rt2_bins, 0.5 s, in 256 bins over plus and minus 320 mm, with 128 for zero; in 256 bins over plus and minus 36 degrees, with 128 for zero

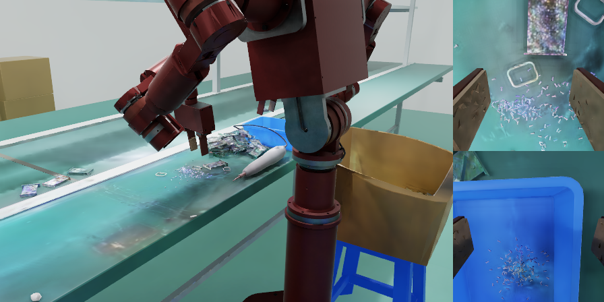R 322 -407 106, 21 2 -98, -1 -100 -3, 74. L 308 13 65, -5 -16 -99, -96 29 0, 48. Camera -444 939 440, 55 -78 -31, -82 -58 0

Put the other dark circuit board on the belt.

0 128 128 128 128 128 128 1 120 118 118 126 127 123 88
